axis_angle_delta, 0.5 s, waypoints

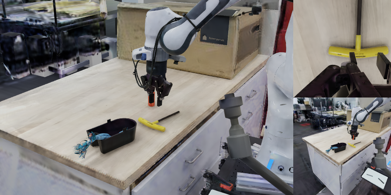R 454 46 101, 1 0 -100, -97 26 -1, 37. Camera -87 1115 620, 44 -81 -39, -88 -48 0

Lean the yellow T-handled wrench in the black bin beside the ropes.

position: 0.2 -0.1 -8.7; rotation: -0.36 0.84 0.42 1.1; gripper: 3.6
